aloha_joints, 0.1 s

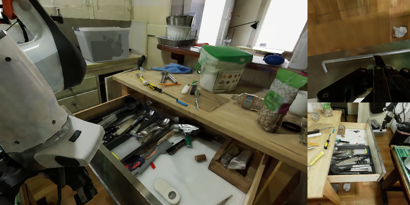R joints -55 0 -4 -153 31 159 -80, 238 -377 -25, 24 -3 -97, 13 99 1, 0. Camera 186 -619 335, 62 63 -47, 74 -67 6
[-0.963, -0.008, -0.068, -2.671, 0.533, 2.767, -1.401, 0.00]

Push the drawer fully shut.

[-0.961, 0.018, -0.065, -2.663, 0.558, 2.779, -1.430, 0.00]
